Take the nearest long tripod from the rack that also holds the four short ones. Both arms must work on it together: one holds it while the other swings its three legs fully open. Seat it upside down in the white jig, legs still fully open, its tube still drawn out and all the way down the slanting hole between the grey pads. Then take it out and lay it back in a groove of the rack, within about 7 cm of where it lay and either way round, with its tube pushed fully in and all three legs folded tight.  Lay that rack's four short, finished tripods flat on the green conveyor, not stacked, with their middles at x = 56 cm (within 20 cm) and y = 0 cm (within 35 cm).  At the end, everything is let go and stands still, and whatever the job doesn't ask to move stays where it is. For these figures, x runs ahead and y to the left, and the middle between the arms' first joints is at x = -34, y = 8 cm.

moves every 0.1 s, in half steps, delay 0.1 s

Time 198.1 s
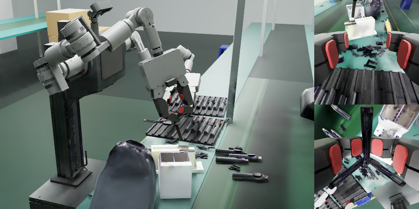C520 R518648613530595496415525454003e432569582 L519670693477541412405508529106e500666823

R502502493
R502500493501496497498
R502500495
R502502493499498498498
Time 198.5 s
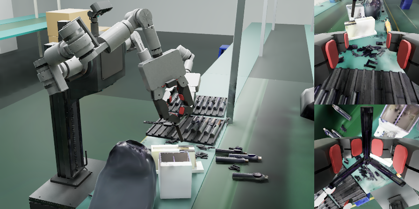C520 R518648611532595497416526452003e430570580 L519670693477541412405508529106e500666823

R502502495500496500498
R502500495
R502500495501498497498
R501500497
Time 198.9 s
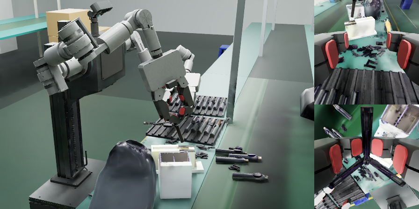C520 R518649610532595498418527450003e430571579 L519670693477541412405508529106e500666823

R502500495500498500498
R502500495500496500498
R502502495
R500502496499498498498
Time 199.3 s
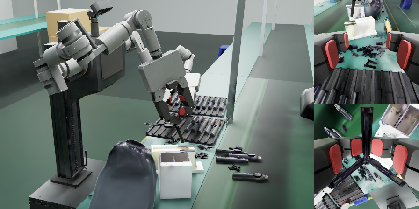C520 R519649609533594499419528449003e429571577 L519670693477541412405508529106e500666823

R500500496
R503500497502498499498
hold
hold
